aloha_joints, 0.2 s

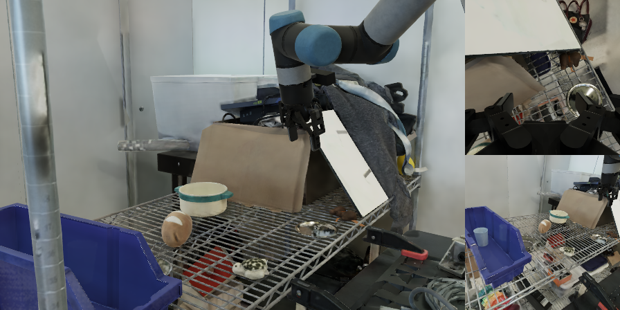R joints -210 -62 95 -132 -105 80, 608 -269 190, 0 -30 -95, -93 34 -10, 80. Camera 61 604 368, 65 -73 -20, -75 -67 0
[-3.662, -1.087, 1.666, -2.303, -1.837, 1.399, 0.94]

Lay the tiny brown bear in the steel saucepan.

[-3.730, -1.159, 1.848, -2.427, -1.872, 1.102, 0.94]
